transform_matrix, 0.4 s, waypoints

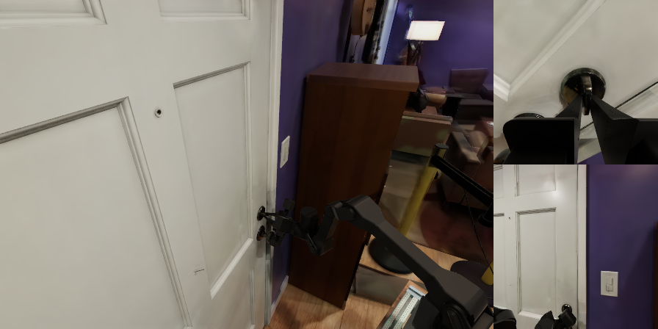R 596 -79 -73, 99 16 -2, 13 -65 75, 8. Camera 125 483 612, 61 -60 -52, -71 -70 -3
matrix: -0.106 0.127 0.986 0.596 0.739 -0.654 0.164 -0.079 0.666 0.746 -0.024 -0.073; gripper: 0.008

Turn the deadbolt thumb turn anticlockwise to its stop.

matrix: -0.111 0.121 0.986 0.596 0.775 -0.611 0.162 -0.079 0.623 0.782 -0.026 -0.073; gripper: 0.004
